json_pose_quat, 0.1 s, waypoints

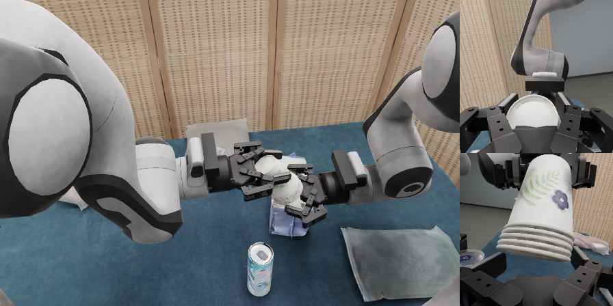R 407 -93 195, 0 100 -7, 99 1 13, 85. L 406 -95 288, 7 -100 1, -99 -7 -14, 51. Camera -90 30 771, 75 -3 -66, -7 -100 -3
{"right": {"position": [0.407, -0.093, 0.195], "rotation": [0.450, -0.481, -0.551, -0.512], "gripper": 0.085}, "left": {"position": [0.406, -0.095, 0.288], "rotation": [0.447, 0.480, -0.513, 0.554], "gripper": 0.051}}

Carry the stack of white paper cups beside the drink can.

{"right": {"position": [0.408, -0.091, 0.195], "rotation": [0.452, -0.480, -0.551, -0.511]}, "left": {"position": [0.404, -0.097, 0.281], "rotation": [0.437, 0.484, -0.509, 0.562]}}
